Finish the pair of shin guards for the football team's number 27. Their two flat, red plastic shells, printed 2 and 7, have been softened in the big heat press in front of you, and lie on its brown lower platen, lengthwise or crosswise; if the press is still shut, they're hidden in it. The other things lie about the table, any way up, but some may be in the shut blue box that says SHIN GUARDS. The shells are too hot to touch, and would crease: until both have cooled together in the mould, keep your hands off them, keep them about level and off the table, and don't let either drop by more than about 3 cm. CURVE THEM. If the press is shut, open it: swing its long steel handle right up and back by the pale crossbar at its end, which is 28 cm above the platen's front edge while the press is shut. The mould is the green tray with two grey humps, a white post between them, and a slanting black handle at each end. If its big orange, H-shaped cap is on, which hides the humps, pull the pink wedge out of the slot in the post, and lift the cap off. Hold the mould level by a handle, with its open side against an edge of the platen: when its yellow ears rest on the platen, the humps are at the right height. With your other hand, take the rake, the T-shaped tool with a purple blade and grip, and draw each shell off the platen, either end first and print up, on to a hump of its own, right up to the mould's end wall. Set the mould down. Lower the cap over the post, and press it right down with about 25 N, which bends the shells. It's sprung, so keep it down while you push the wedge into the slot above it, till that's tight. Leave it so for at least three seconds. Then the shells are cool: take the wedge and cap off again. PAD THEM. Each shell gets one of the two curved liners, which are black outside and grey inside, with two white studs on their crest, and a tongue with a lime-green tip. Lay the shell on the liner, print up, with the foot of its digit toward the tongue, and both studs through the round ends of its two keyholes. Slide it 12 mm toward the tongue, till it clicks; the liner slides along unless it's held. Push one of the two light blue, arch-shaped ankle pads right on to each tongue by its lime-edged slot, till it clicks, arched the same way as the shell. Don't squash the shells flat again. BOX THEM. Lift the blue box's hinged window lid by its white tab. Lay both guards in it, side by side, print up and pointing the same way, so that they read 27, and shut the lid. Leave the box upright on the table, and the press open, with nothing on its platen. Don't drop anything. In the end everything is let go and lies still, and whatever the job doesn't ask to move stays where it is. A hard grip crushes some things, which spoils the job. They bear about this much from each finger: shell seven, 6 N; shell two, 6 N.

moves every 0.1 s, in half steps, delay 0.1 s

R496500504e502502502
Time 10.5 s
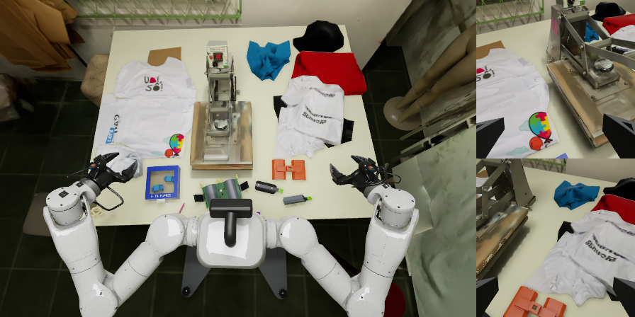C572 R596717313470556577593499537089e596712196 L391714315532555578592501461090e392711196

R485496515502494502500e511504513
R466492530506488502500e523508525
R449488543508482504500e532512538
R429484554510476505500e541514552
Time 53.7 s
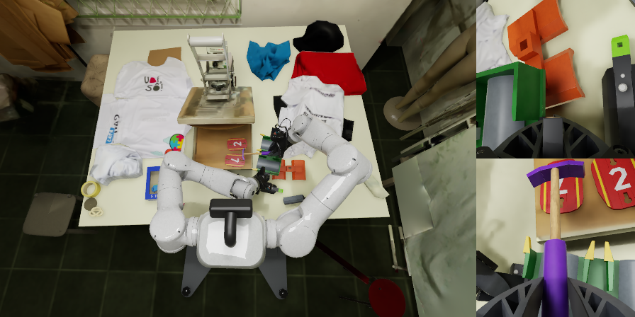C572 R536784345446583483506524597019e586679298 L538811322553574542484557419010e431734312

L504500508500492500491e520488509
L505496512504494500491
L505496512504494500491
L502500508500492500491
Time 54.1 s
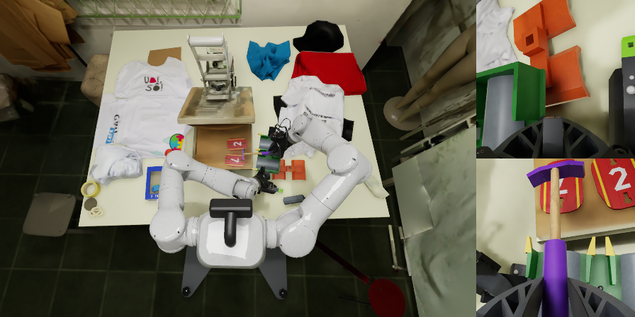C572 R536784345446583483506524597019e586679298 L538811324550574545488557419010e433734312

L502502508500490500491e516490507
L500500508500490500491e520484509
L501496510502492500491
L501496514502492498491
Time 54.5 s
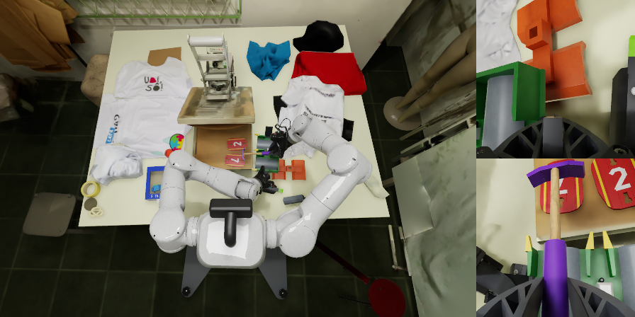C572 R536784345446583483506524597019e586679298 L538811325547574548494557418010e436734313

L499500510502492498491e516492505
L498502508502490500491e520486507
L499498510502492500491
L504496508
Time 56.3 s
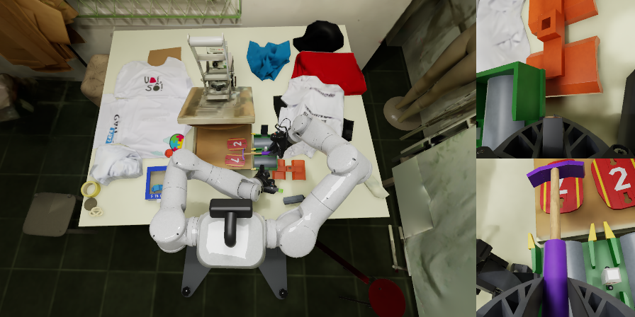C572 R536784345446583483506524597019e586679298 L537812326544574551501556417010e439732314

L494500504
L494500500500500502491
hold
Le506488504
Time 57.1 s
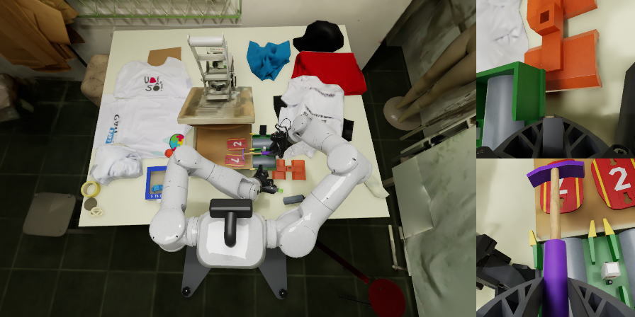C572 R536784345446583483506524597019e586679298 L536813327543574551501557418010e441726316

L496510500e510488505
L494508500e508488504
L494506498
L496506498
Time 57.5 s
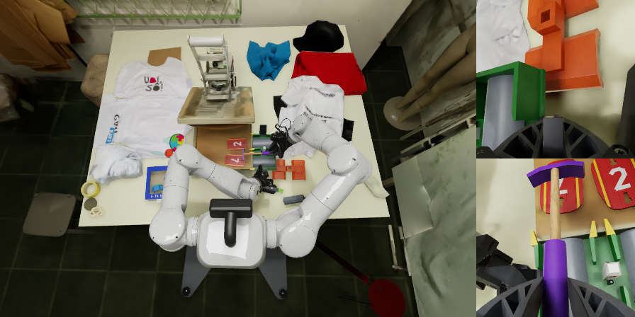C572 R536784345446583483506524597019e586679298 L536813327544574552501557418010e442725316

L496506498
L494506498
L496506498
L496504498
L496504498
L496504498
L496504498
L496504498
L496504498
L496506498
L496508498
L496508498
L496508498
L496508498
L496508498
L496506498
L496506498
L496506498
L496506498
L496506498
L496506498
L496506498
L496506498
R490504501500498498490 L496506498
R478508503 L496506498
R470510502500496498490 L496506498
R472512500 L496506498
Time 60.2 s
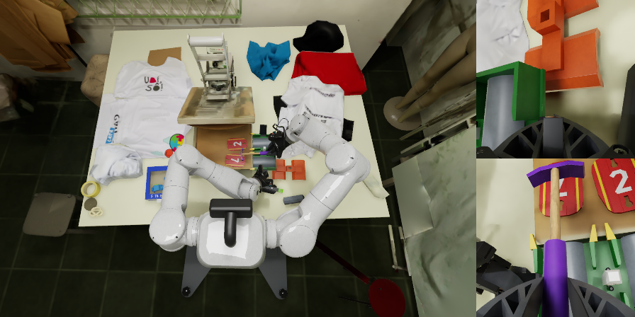C572 R533785345447583483505523597019e584679300 L536813327544574552501557418010e442725316

R472512502500498498490 L496506498
R472512502500496496490 L496506498
R474510501 L496506498
R474508501 L496506498
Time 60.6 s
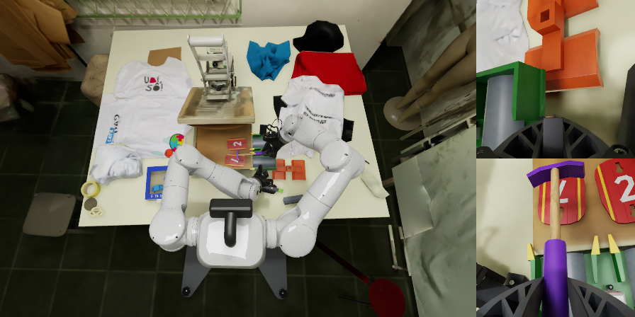C572 R527787346449584482503523597019e581680302 L536813327544574552501557418010e442725316

R474510501498498498490 L496506498
R470512500 L496506498
R470512502500496498490 L496506498
R472512502 L496506498
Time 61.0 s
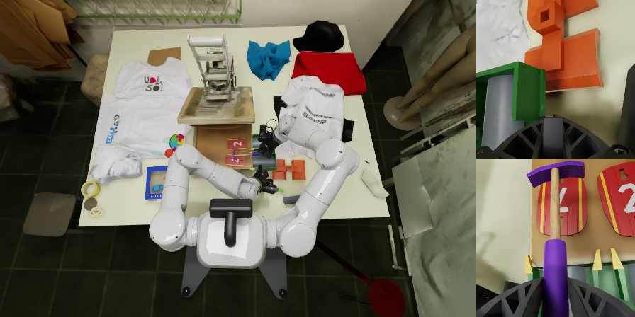C572 R522789346450585481502524597019e577681305 L536813327544574552501557418010e442725316

R474510503 L496506498
R476510501500498498490 L496506498
R484506499 L496506498
R484504499 L496506498
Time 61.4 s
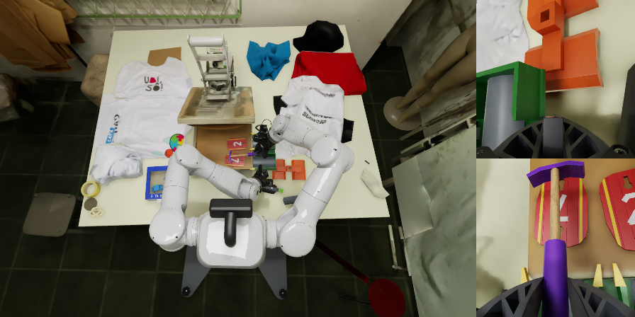C572 R518791346451585480501523597019e575682307 L536813327544574552501557418010e442725316

R484506501 L496506498
R482508499 L496506498
R484508501 L496506498
R486506499 L496506498
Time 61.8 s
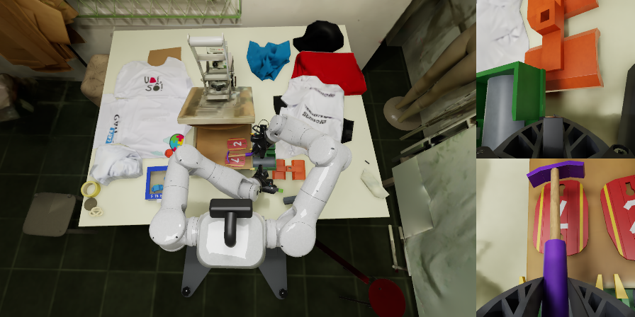C572 R515792346451585480501523597019e573683308 L536813327544574552501557418010e442725316

R488504499 L496506498
R488504499 L496506498
R488506499 L496506498
R490506499 L496506498
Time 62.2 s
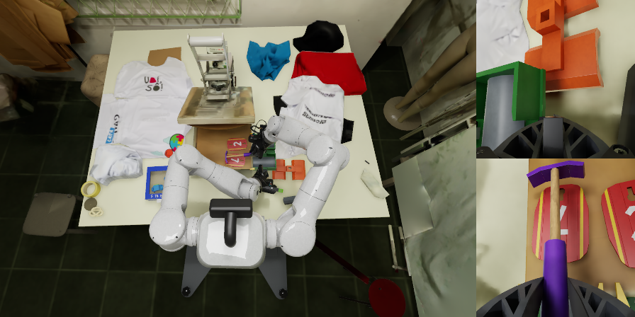C572 R513793346451585480501523597019e572683309 L536813327544574552501557418010e442725316

R490504501 L496506498
R492504502 L496506498
R492504500 L496506498
R492504500 L496506498
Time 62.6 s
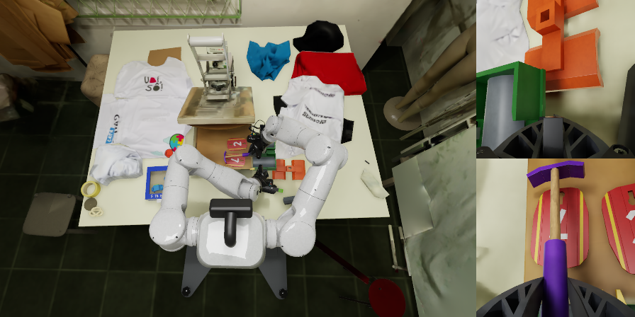C572 R511793346452585480501523597019e571684309 L536813327544574552501557418010e442725316

R490502499 L496506498
R492504500500498500490 L496506498
R492504500 L496506498
R492504500 L496506498
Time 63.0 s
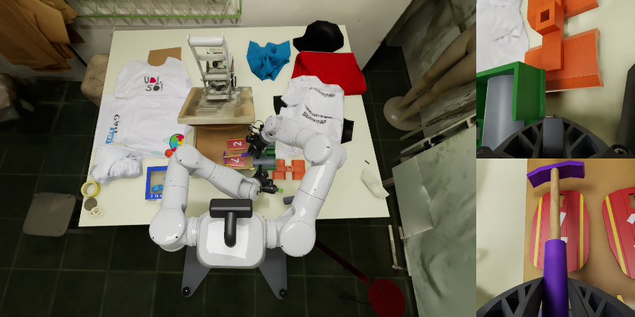C572 R510794346452585480501523597019e570684310 L536813327544574552501557418010e442725316

R492504500 L496506498
R492504502 L496506498
R492502502 L496506498
R494502500 L496506498
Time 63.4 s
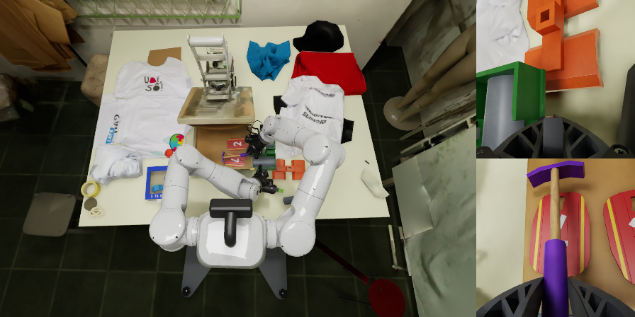C572 R509794346452585480500523597019e569685310 L536813327544574552501557418010e442725316

L496506498
L496506498
L496506498
L496506498
L496506498
L496506498
L496506498
R500512502 L496506498
R502524502 L496506498
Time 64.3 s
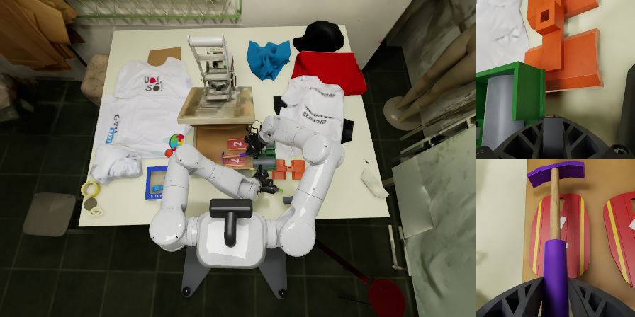C572 R508795346452585480500523597019e569686311 L536813327544574552501557418010e442725316

R502530504 L496506498
R502530504 L496506498
R502524504500500502490 L496506498
R502512502 L496506498
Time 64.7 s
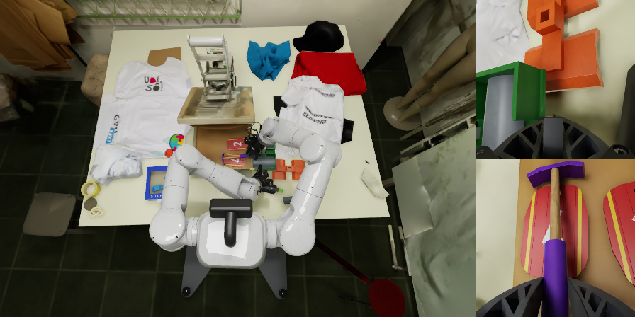C572 R508801347451585480500524597019e568689312 L536813327544574552501557418010e442725316

R502504502 L496506498
R514500499 L496506498
R526500495 L496506498
R534500494500504500490 L496506498
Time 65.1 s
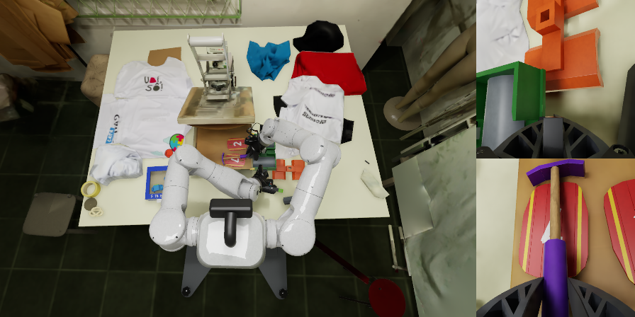C572 R510801346451585479500524597019e569690312 L536813327544574552501557418010e442725316

R534500494 L496506498
R532500494 L496506498
R532498496500504498490 L496506498
R532498496 L496506498
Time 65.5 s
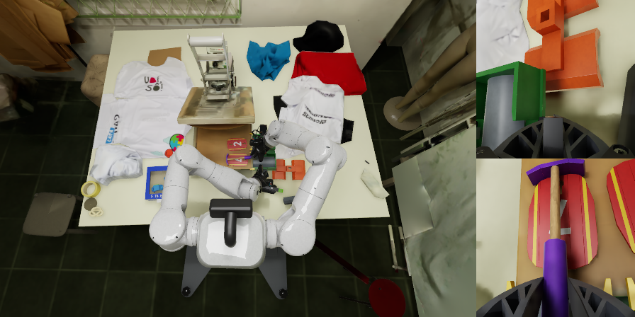C572 R516801345450584480502524597019e573689310 L536813327544574552501557418010e442725316

R528498496 L496506498
R528500498502502500490 L496506498
R530500498 L496506498
R534500498 L496506498
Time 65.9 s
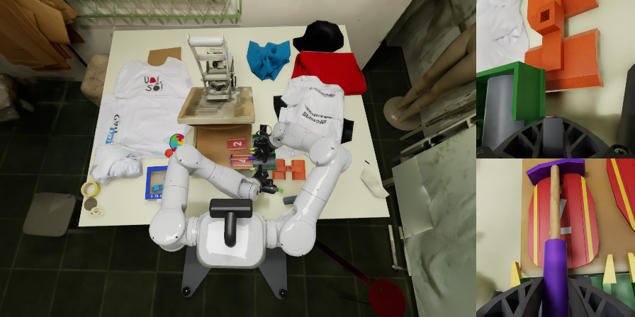C572 R521801344450585481504523597019e576688308 L536813327544574552501557418010e442725316

R534500500500502502490 L496506498
R534500500 L496506498
R534500500 L496506498
R534498498 L496506498
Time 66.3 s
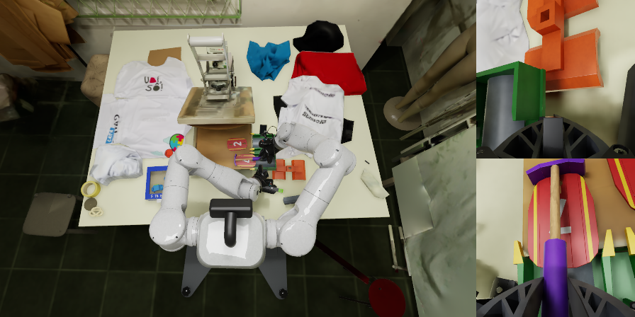C572 R527802343449584481504524597019e580688306 L536813327544574552501557418010e442725316

R526498499 L496506498
R526500501 L496506498
R530500504 L496506498
R536500504 L496506498
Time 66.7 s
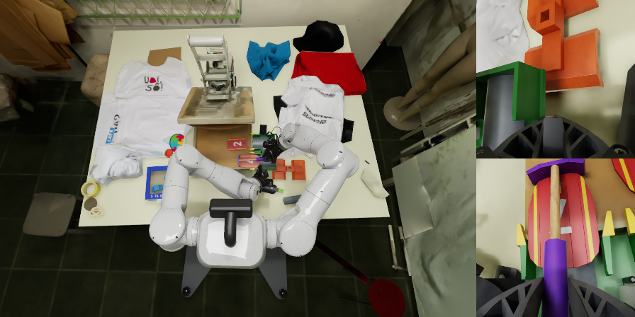C572 R532802343449584481504524597019e582688305 L536813327544574552501557418010e442725316

R534500504 L496506498
R534500504500502502490 L496506498
R534500504 L496506498
R534502502 L496506498
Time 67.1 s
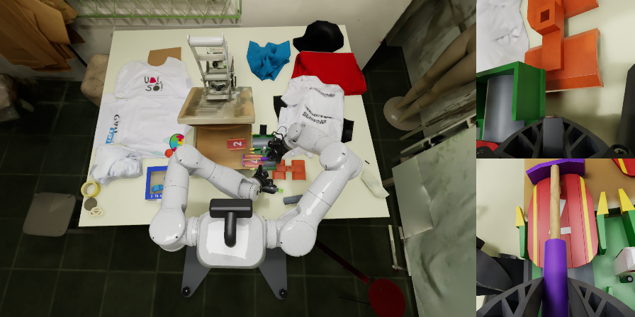C572 R538802343448584482504524597019e584689303 L536813327544574552501557418010e442725316

R528502502 L496506498
R526502501 L496506498
R526502501 L496506498
R526502501 L496506498
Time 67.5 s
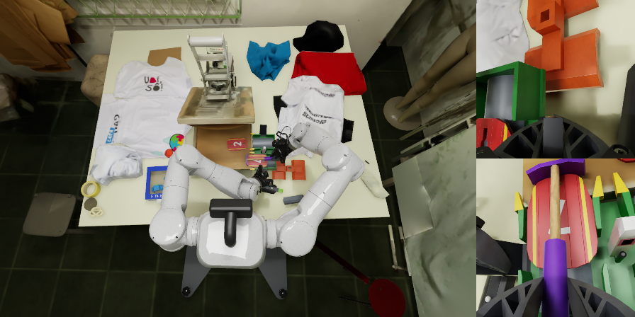C572 R542802343448584482504524597019e586690302 L536813327544574552501557418010e442725316

R522502501500500502490 L496506498
R520502499 L496506498
R520502499 L496506498
R518502501 L496506498
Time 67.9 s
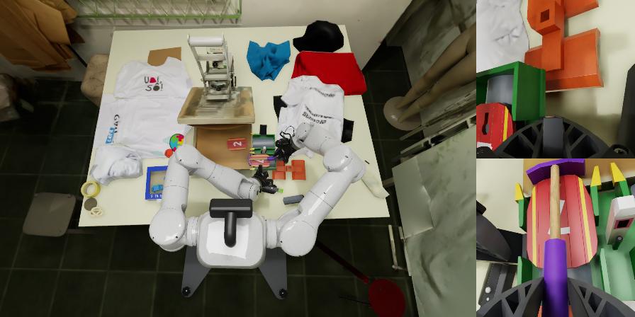C572 R546802344447583482504524597019e587691302 L536813327544574552501557418010e442725316

R516502501 L496506498
R516502499 L496506498
R516502499 L496506498
R514502499 L496506498
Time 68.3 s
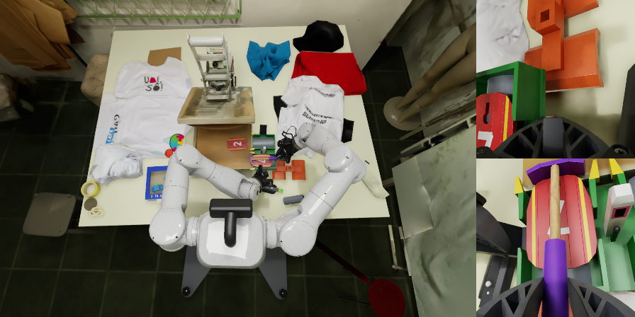C572 R548802344447583482504524597019e588691301 L536813327544574552501557418010e442725316

R512500501 L496506498
R512500501 L496506498
R512502501 L496506498
R512502499 L496506498
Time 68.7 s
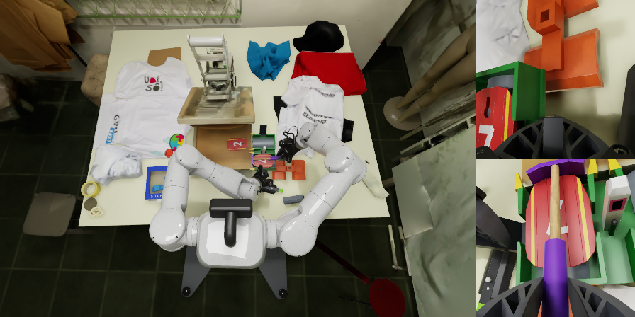C572 R549802344447583482504524597019e588691301 L536813327544574552501557418010e442725316

R512502499 L496506498
R512502499 L496506498
R512502499500498500490 L496506498
R512502499 L496506498
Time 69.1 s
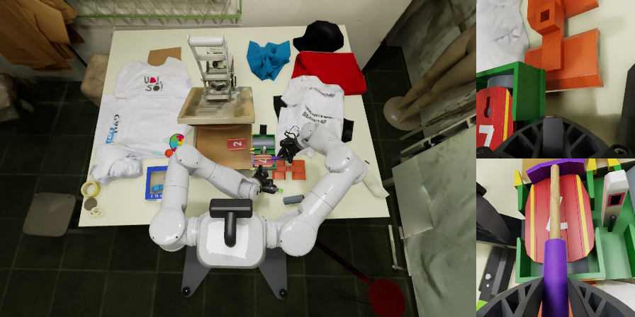C572 R551802344447583481503524597019e589691301 L536813327544574552501557418010e442725316

R512502499 L496506498
R512502499 L496506498
R510502499 L496506498
R506502498 L496506498
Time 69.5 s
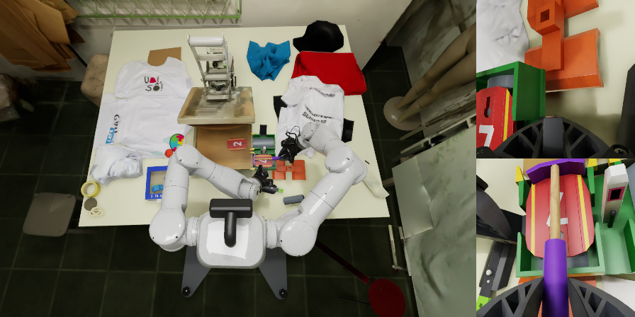C572 R552802344447583481503524597019e589692301 L536813327544574552501557418010e442725316

R506502498 L496506498
R506502498 L496506498
R504502498 L496506498
L496506498
L496506498
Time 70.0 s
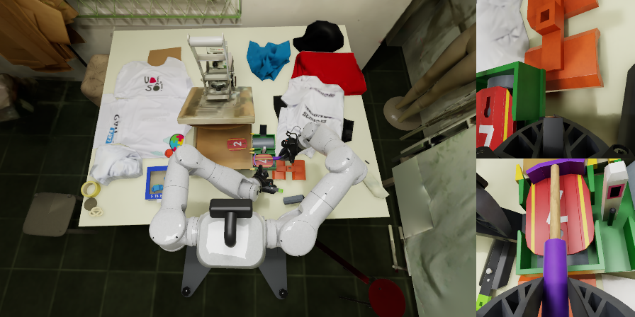C572 R553802344447583481503524597019e589691300 L536813327544574552501557418010e442725316

L496506498
L496506498
L496506498
R498492498500498498490 L496506498
R496484498500498496490 L496506498
R484484503 L496506498
R474492505 L496506498
R470496502 L496506498
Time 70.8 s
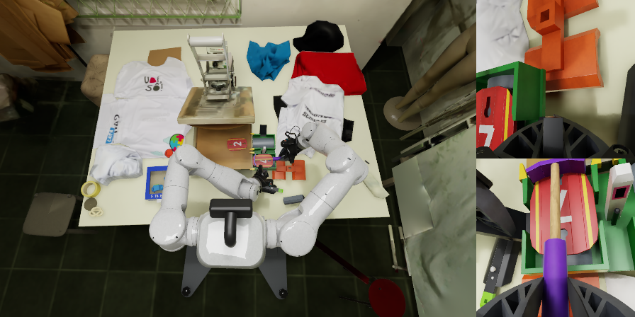C572 R551801343450584481503524597019e589690300 L536813327544574552501557418010e442725316

R472494504 L496506498
R478494505 L496506498
R486500505 L496506498
R490506505 L496506498
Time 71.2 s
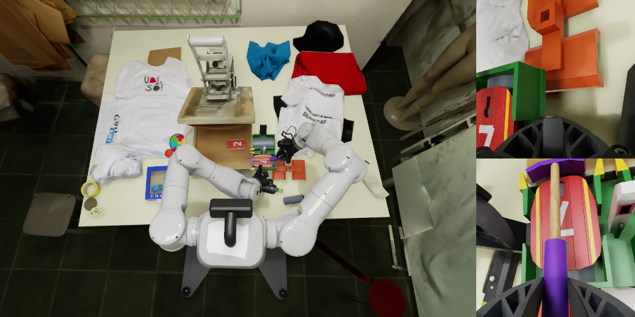C572 R548801343450584481503524597019e588690301 L536813327544574552501557418010e442725316

R492510504 L496506498
R494506504 L496506498
R496502504 L496506498
R496498504 L496506498
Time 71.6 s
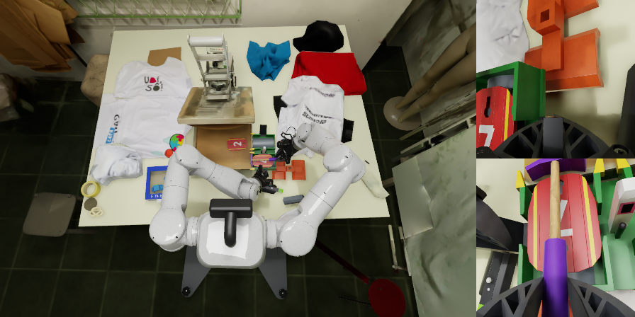C572 R548803343449584481503524597019e587691302 L536813327544574552501557418010e443725316

R500498504 L496506498
R504498504 L496506498
R506498504 L496506498
R506498502 L496506498
R506498502 L496506498
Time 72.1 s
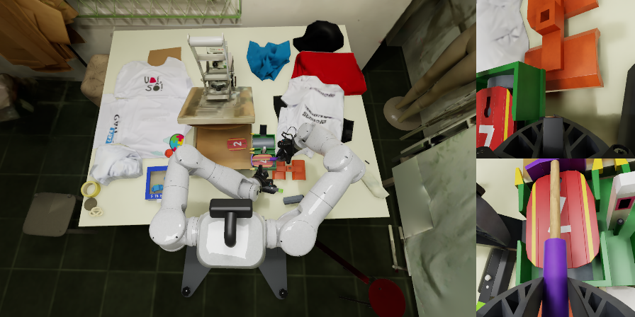C572 R549803343449584481503524597019e588691302 L536813327544574552501557418010e443725316

R506498502 L496506498
R506500502 L496506498
R504500502 L496506498
R506500502 L496506498
